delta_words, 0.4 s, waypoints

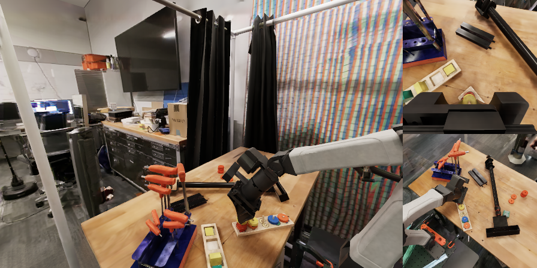R 133 416 470, -50 82 28, 49 0 87, 34. Camera 470, -1 24 97, 100 2 0

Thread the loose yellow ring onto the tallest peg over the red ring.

R right 4 down 9 near 5 tipnear 1 tipright 2 close 4
